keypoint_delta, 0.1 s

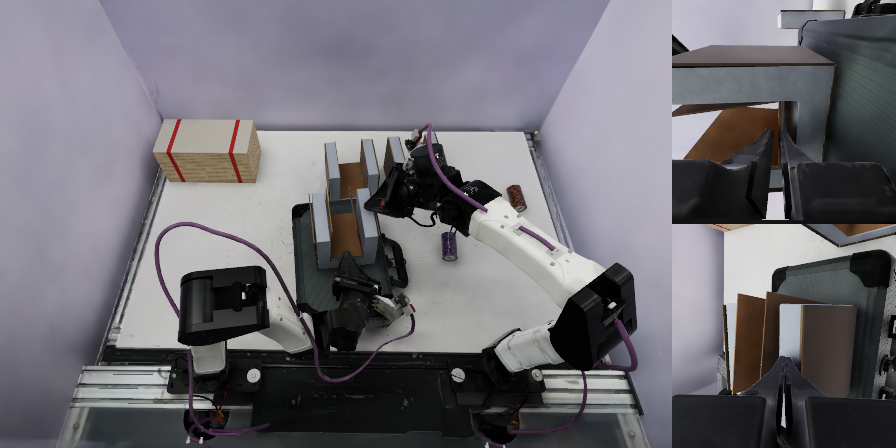R 59 710 508, -59 58 56, 73 68 8, 0. L 12 802 424, 27 8 96, 1 100 -8, 10. Camera 949, -2 84 54, 100 2 0

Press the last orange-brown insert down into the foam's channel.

R500500500500500500500500500 L499501500498508500498494502
